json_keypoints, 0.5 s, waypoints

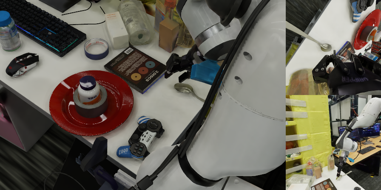R 443 304 68, -14 51 -85, -58 65 49, 51. Camera -229 -17 875, 53 35 -77, 56 -83 1
{"arm": {"points": [460.5, 242.4, 169.7, 463.5, 281.0, 50.7, 422.7, 326.8, 85.4]}}

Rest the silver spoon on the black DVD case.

{"arm": {"points": [471.7, 231.9, 185.2, 491.7, 239.3, 62.0, 426.8, 262.7, 72.7]}}
